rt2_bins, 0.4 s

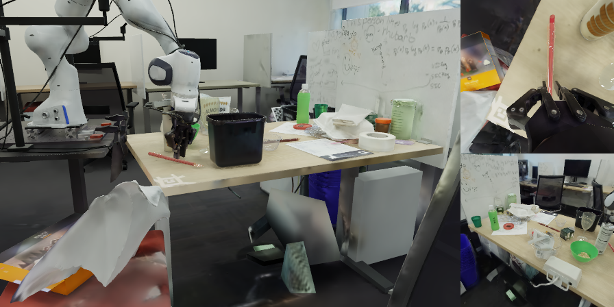R 450 -350 33, -12 9 -99, 70 71 -2, 26. Camera 451 -1581 382, 14 95 -27, 99 -14 0

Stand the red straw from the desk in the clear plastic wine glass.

0 126 129 127 128 128 128 182
